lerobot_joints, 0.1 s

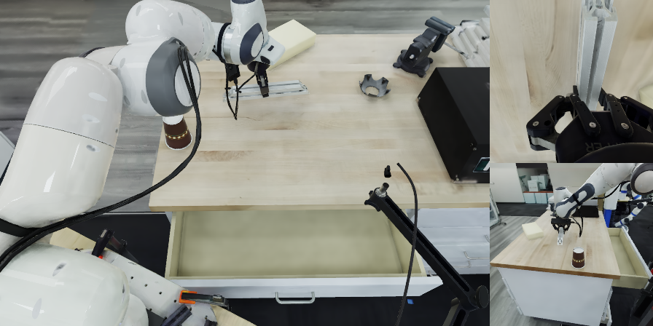R joints 13 65 -16 -63 7 136 59, 805 17 63, 16 -14 -98, 83 56 6, 39. Camera 28 -288 831, 51 25 -82, 44 -90 0
{"j1.pos": 12.9, "j2.pos": 64.7, "j3.pos": -15.6, "j4.pos": -62.9, "j5.pos": 7.4, "j6.pos": 135.6, "j7.pos": 58.7, "grip.pos": 45}

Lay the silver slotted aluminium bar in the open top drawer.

{"j1.pos": 12.8, "j2.pos": 65.2, "j3.pos": -15.5, "j4.pos": -62.1, "j5.pos": 7.4, "j6.pos": 136.1, "j7.pos": 58.7, "grip.pos": 0}
